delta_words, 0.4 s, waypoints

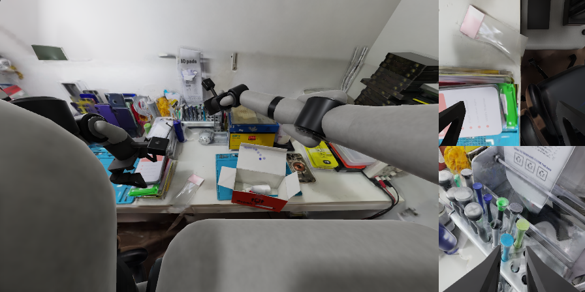R -60 388 633, -55 58 60, 73 -1 68, 23. L -209 366 249, 24 97 -1, 0 -1 -100, 89. Base. Camera 549, 0 72 70, 100 0 0

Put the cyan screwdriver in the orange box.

R left 11 down 6 away 4 tipaway 0 close 5 L right 0 tipaway 0 close 1 B500500500
